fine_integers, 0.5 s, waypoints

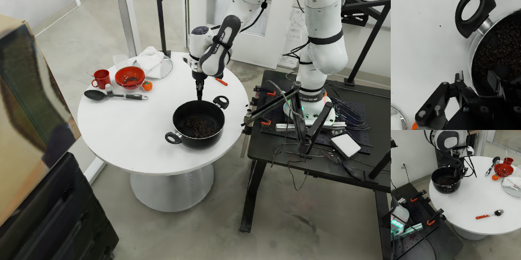R 460 19 147, -1 0 -100, -22 98 0, 46. Camera 205 1025 1104, 17 -62 -76, -97 -26 -1
46046,1914,14657,3447,-31120,19,4580

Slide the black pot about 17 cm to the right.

46128,1893,9030,3431,-31197,28,4545
